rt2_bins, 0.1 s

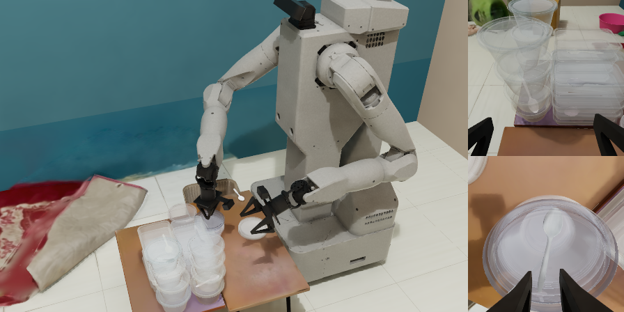R 478 82 124, 0 1 -100, 76 65 0, 25. L 406 319 263, 93 3 -37, 2 -100 -1, 89. Camera 881 1503 1408, -28 -78 -56, -94 34 0

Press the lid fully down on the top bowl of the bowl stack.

0 127 129 126 128 128 128 184 128 128 128 128 128 128 3
